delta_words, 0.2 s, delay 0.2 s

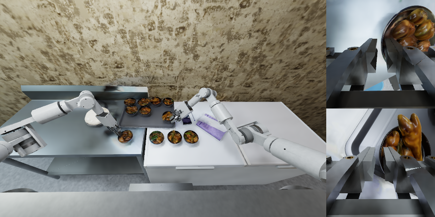R 84 722 551, -48 87 6, -45 -31 84, 12. L -318 722 422, 24 97 -8, 91 -26 -32, 11. Base. Camera 783, 1 73 68, 100 -1 0

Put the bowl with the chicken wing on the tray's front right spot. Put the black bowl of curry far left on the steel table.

R right 5 up 29 near 9 tipaway 0 open 7 L left 2 up 11 near 3 cw 1 open 1 B500500500
